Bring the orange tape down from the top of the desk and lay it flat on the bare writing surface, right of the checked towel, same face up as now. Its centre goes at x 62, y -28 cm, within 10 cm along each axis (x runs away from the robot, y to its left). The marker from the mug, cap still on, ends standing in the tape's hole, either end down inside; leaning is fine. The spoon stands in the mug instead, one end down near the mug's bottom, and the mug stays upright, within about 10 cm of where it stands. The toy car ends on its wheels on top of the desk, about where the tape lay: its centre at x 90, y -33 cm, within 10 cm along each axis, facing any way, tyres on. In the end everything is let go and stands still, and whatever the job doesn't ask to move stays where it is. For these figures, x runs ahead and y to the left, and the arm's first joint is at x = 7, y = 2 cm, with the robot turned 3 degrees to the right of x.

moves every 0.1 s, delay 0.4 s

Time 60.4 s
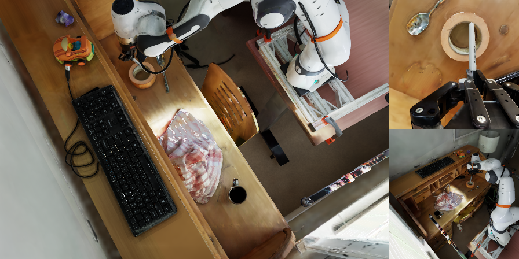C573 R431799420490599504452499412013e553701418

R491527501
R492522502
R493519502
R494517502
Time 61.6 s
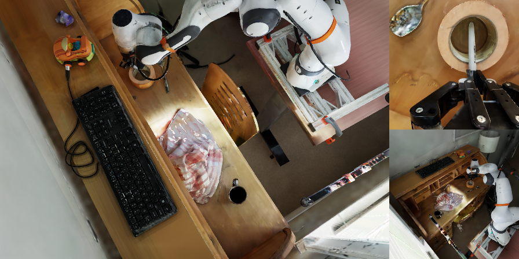C573 R429818421492600503452499412013e547712419

R495506502
R495506502
R496506502
R497504501
R498502500501501500524
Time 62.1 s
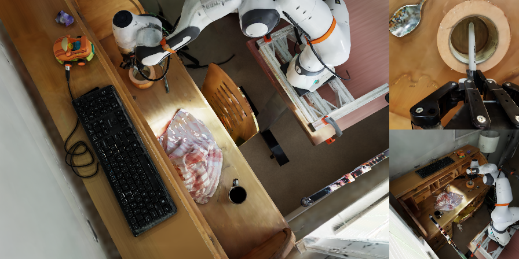C573 R429819421492600503452499412013e547713419

R499500500501501500524
R500500500500501500523
R501500500500501499513
hold
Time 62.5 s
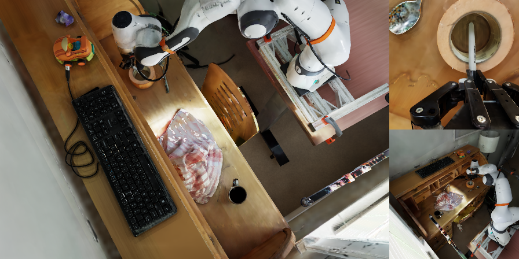C573 R428821422491600504452499412013e546715419

hold
R502499500
R503499500
R502499500
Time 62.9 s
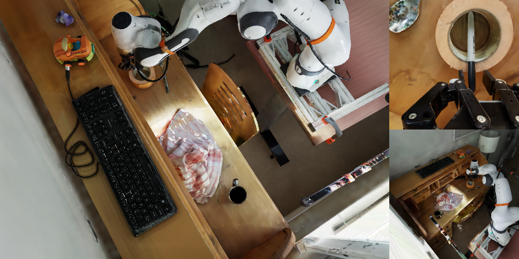C573 R427821422491599504453499412036e546715418

hold
hold
hold
hold
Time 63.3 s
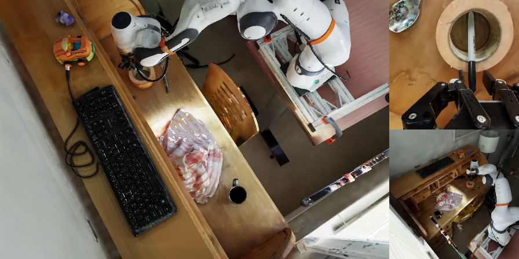C573 R427821422491600504453500412036e546716418

hold
R500489499
R500477499
R503466498501506502500
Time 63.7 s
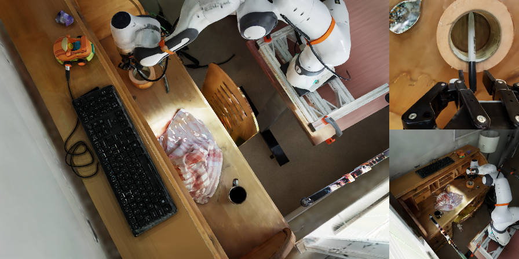C573 R428821422492600504452500412036e546715418

R507458497503512504500
R522465491505517505500
R537476486507520506500
R548489483508521507500
R556497483508520507500
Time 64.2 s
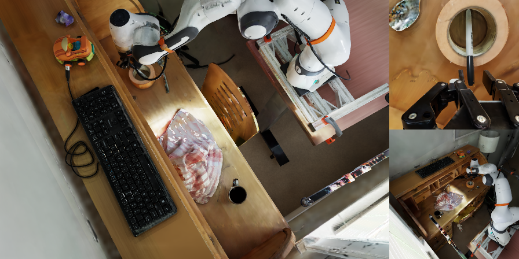C573 R426816422491599505449499414036e547714418

R560501484507520507500
R561502486506519507500
R560501486506519507500
R559500486506518507500
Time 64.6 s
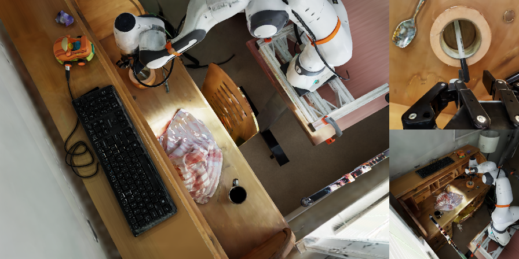C573 R432810416486598514430500428036e553702411

R558500484506518508500
R556500483505517508500
R544499488503512506500
R540499490502510505500
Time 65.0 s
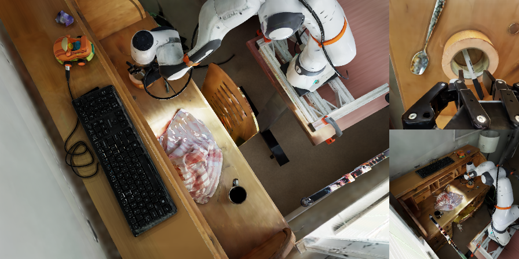C573 R444812412485596522418501443036e559694405

R535498493502509505500
R533499493502508505500
R530499492502507505500
R527499492501505504500
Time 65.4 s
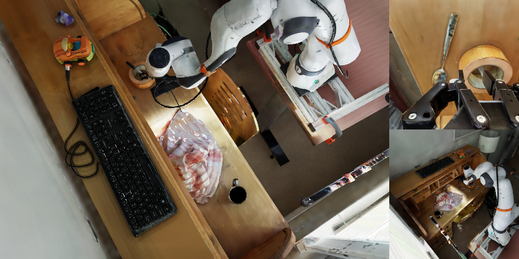C573 R457813406485594531408499460036e566688398

R523499493500504504500
R521499495500503503500
R519499496500502503500
R519499496500501503500
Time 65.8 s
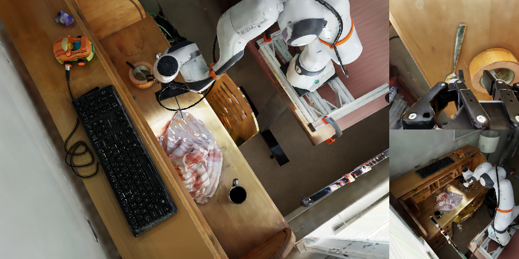C573 R463814405485592536405497469036e569686395

R519498495500501502500
R517498496
R514498497
R512497499
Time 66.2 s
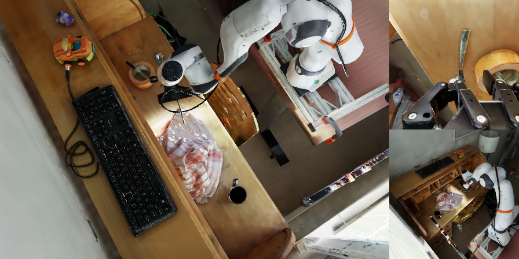C573 R467814403485591538404495474036e570685393

R511497499
R511497499
R511498499
R510498498
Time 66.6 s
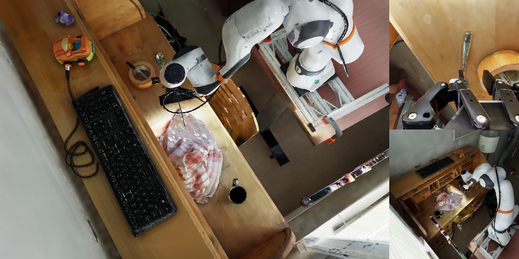C573 R468814402485591539403494477036e571684393

R507498499
R504499499
hold
hold
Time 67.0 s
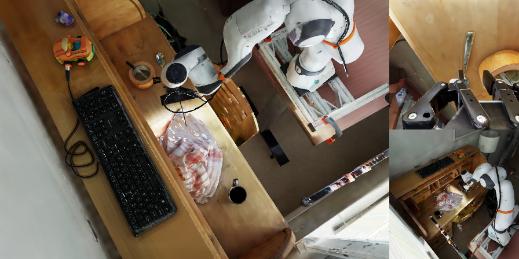C573 R470814402485591539403494476036e572683393

R498501500
R497501500
R497501500
R497501500
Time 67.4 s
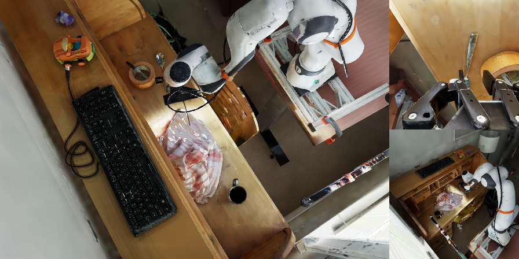C573 R472813402484591537404493474036e574682394

R497501500
R497501500
R497501500
R493510508501501501492
R490518516501502501492
R486528524501502500494
R483535529
R482540526
R482543522
R486542513
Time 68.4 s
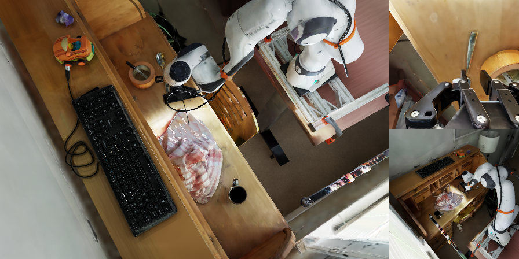C573 R471815404484591538403493475028e572683394

R489540505
R491532500
R493525498
R494515498
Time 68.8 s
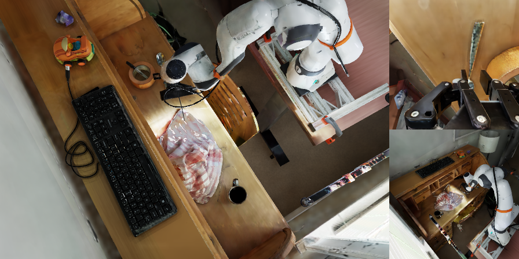C573 R468825412484591539403493477028e566689393

R495509498
R497505498
R498504499498502500500
R499504499498502500472
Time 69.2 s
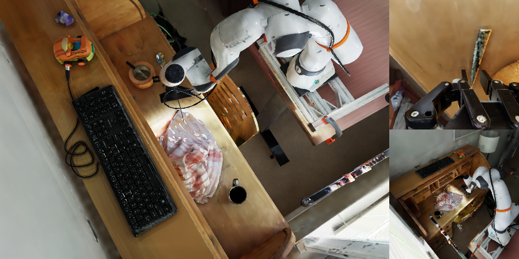C573 R466834413484590540403493475028e561695392

R499505499498502500472
R499505499498501500475
R499504498498501500486
R500504498498501499489
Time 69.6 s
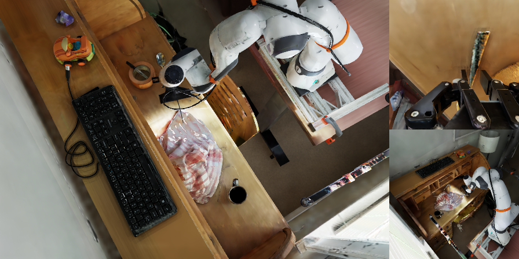C573 R465834413483590540403493475025e560696391

R501504498499500499489
R501504498499499499489
R502504498
R502504498
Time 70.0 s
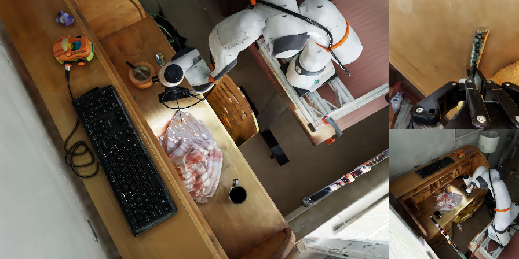C573 R465835413484591539403492477011e560696392

R502504498
R502504498
R503496498
R503488498
R504478499
R505468499
R506461501
R508458503
R511466504
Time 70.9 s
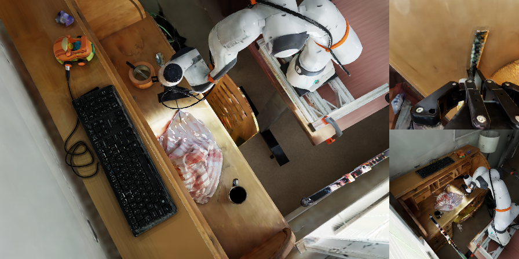C573 R464834413484591538403492477011e560696393

R513474504
R513482504
R513486503
R512487503
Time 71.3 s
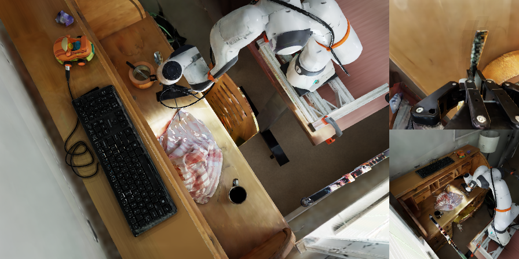C573 R463829412482591538403491477011e562694393

R511487503
R509487503
R507490501
R504494500
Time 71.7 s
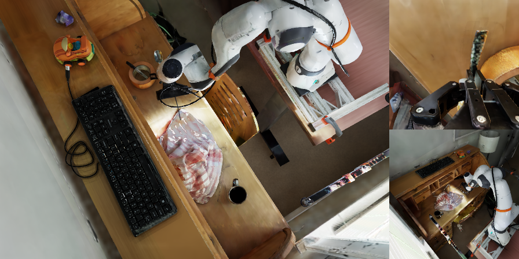C573 R463826412482591537403491477011e563691394

R502498500
hold
R499503500
R498502501
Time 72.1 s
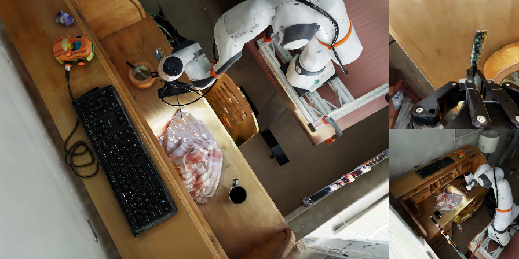C573 R466823413484591538403493477011e565689395

R497502501
R497502501
R497502501
R497502501
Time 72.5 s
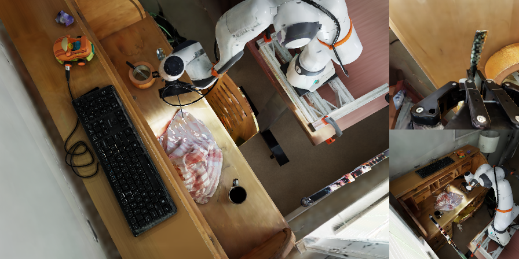C573 R467823413484591538403493476011e566688395

R497502501
R497501501
R497501501
R496501501
R496500500
R497500500
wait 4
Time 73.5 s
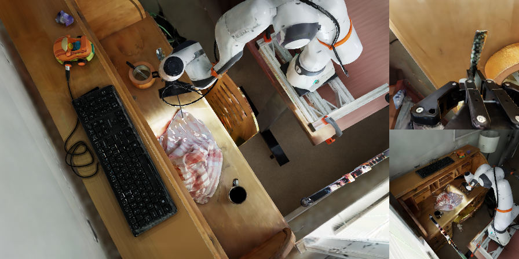C573 R466823413484591538403493476011e566689395

R502489496498499499490
R504478492497498498490
R508465488495496496490
R514454484493495493490
R519449479492493492490
R523448478491493492490
R527452476490492492490
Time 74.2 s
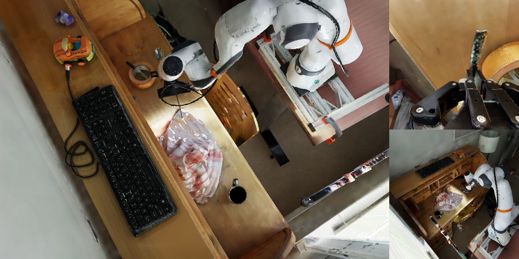C573 R465820412484591537403493475011e567687396

R531456474490492491490
R534461471490491491490
R535464469490491491490
R537468467491491491490
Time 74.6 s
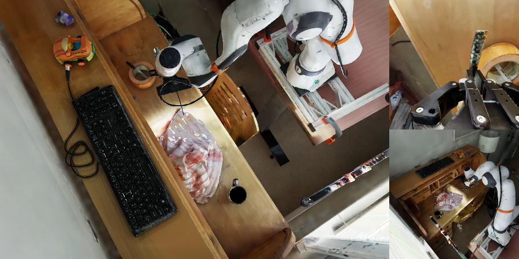C573 R466809406487594531404496471011e572682398

R538471467491492491490
R539476466491492492490
R539479465491492492490
R540482465491492493490
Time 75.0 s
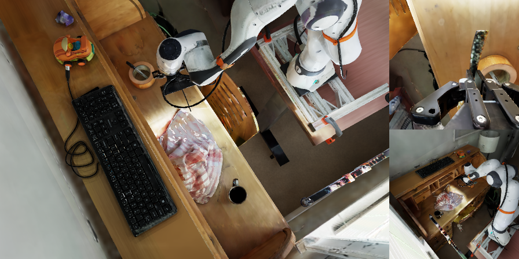C573 R473797396493597521407501464011e580675401

R540485464492492493490
R540486464492492493490
R541488464492492493490
R541488464492492493490
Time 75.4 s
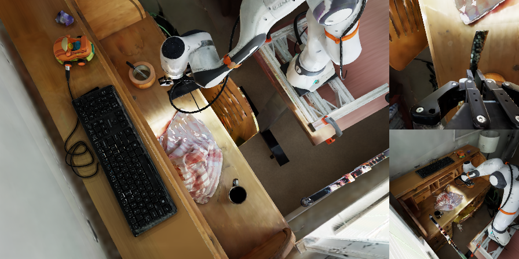C573 R480792386498599514409504459011e585672402

R540488464492493493490
R540488464493493493490
R539488464493493494490
R539488464493492494490
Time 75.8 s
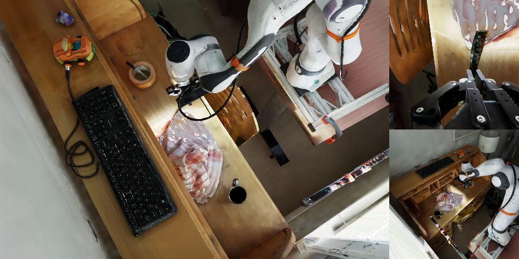C573 R490789373504600506413506452011e589670402

R539488464492492494490
R539487465492492494490
R538487466492493494490
R538487466493493494490
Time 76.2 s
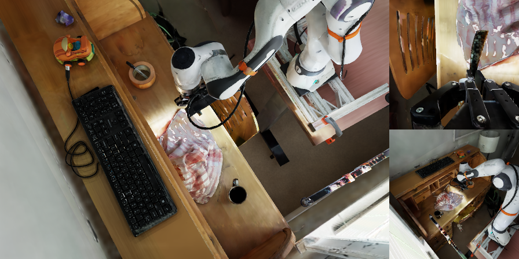C573 R499788360510600499416508447011e592669402

R537488466493493494490
R537488465493493493490
R536488465493493493490
R534487465492493494490
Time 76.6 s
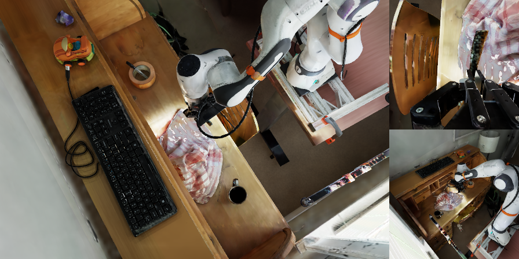C573 R507786350515599493419508441011e594668401

R532487464492493494490
R531486463492492494490
R530486463493492494490
R529486462493493494490
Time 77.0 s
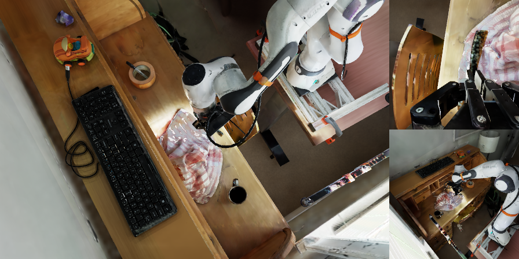C573 R517784336523597487424509436011e596668400

R528487461493493494490
R527489460493493493490
R526490460493493493490
R524491459493493493490
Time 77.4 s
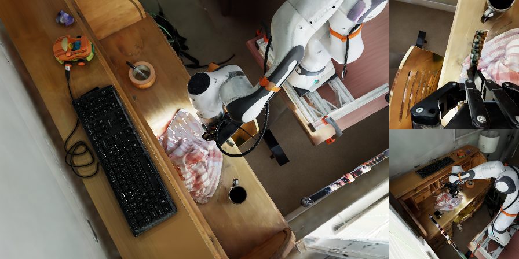C573 R526781324528594482429508430011e597668398

R523491459492493493490
R523491458492493493490
R522491458492493493490
R522491457493492493490
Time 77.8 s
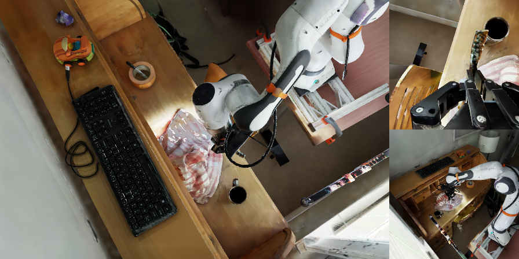C573 R534779312535591477433507426011e597669396

R521490457493492493490
R520490456493493493490
R520490456492493493490
R520490456492493493490
